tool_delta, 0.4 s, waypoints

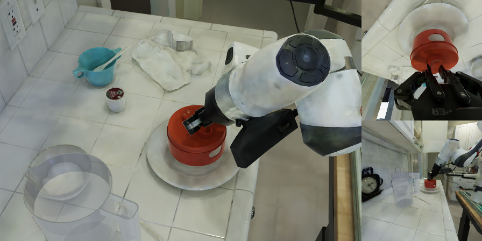R 32 615 562, -36 82 45, -76 2 -65, 26. Camera 732, 0 74 67, 100 0 0

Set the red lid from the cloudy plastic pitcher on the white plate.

R509496515498498502474
